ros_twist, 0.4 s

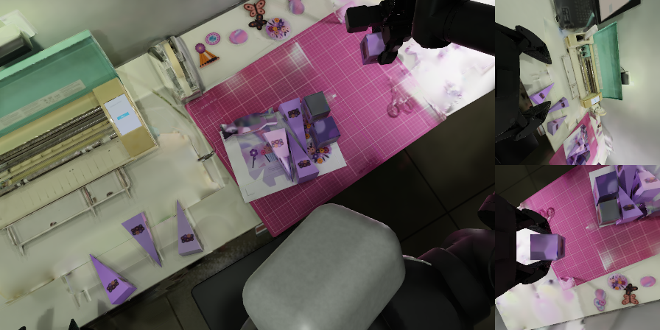R 463 -511 124, 9 -5 -100, 93 -36 10, 60. L 259 458 240, 74 -29 -61, -37 -93 -1, 92. Camera 170 49 1140, 18 -10 -98, -50 -87 0

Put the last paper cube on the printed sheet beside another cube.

right_twist: {linear: {x: -0.073, y: 0.267, z: -0.013}, angular: {x: -0.03, y: 0.04, z: 1.67}}
right_gripper: {position: 0.058}
left_twist: {linear: {x: 0.000, y: 0.000, z: 0.000}, angular: {x: 0.00, y: 0.00, z: 0.00}}
left_gripper: {position: 0.092}
